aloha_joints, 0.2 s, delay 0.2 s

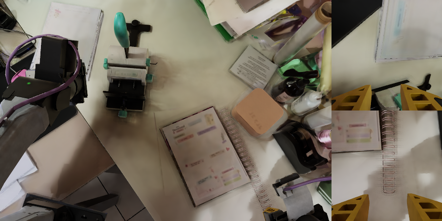R joints -31 53 39 -67 -20 -65, 156 -258 97, 29 22 -93, 58 -82 -1, 37. L joints 3 86 52 -30 -10 -101, 342 272 86, 43 19 -88, 85 23 47, 27. Camera 156 4 758, 23 5 -97, 23 -97 0
[0.047, 1.493, 0.915, -0.530, -0.166, -1.765, 0.29, -0.544, 0.929, 0.673, -1.164, -0.349, -1.129, 0.40]

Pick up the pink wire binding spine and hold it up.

[-0.041, 1.364, 0.967, -0.748, -0.266, -1.456, 0.36, -0.544, 0.929, 0.673, -1.164, -0.349, -1.129, 0.41]
